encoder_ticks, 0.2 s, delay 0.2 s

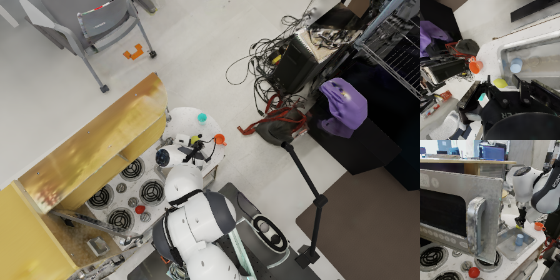R joints -8 53 -13 -106 -49 160 41, 570 -257 154, 1 -44 -90, 18 89 -43, 63. Camera 284 -105 1478, 21 -17 -96, -64 -77 0
1956,2651,1897,844,1493,3868,2517,63

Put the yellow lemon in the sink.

1850,2718,1997,1023,1795,3712,2701,63
